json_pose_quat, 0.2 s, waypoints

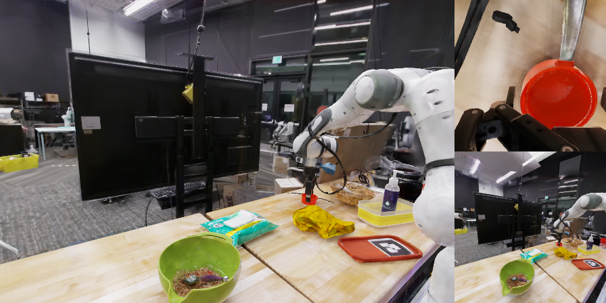R 552 -318 15, -4 0 -100, -45 89 2, 88. Camera -16 611 419, 79 -59 -18, -59 -81 3
{"arm": {"position": [0.552, -0.318, 0.015], "rotation": [0.017, 0.231, -0.973, -0.005], "gripper": 0.088}}

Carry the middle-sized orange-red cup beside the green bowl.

{"arm": {"position": [0.555, -0.320, 0.012], "rotation": [-0.003, 0.243, -0.970, -0.003], "gripper": 0.036}}
